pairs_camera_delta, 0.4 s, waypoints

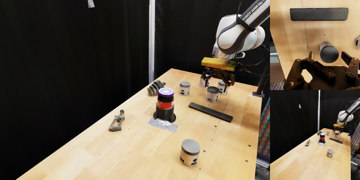R 411 -3 826, 4 88 47, -75 -28 59, 88. Camera 475, -3 -88 -48

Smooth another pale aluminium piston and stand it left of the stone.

position x=-2 y=+19 z=+20 rotation rx=+0.6 ry=-0.6 rz=+0.3 grip=-1
